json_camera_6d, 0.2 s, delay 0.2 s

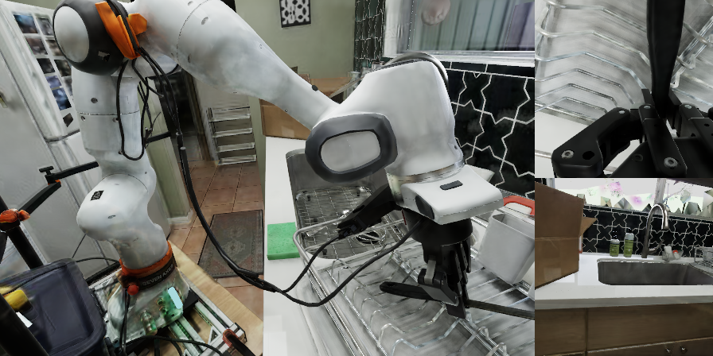R 274 180 379, 34 92 18, 72 -37 58, 16. Camera 683, -11 -89 -44
{"arm": {"position": [0.274, 0.180, 0.379], "rotation": [-0.601, 0.068, 0.796, 0.724, -0.374, 0.579], "gripper": 0.016}}

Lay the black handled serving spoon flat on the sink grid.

{"arm": {"position": [0.272, 0.176, 0.378], "rotation": [-0.600, 0.067, 0.797, 0.726, -0.373, 0.578], "gripper": 0.000}}
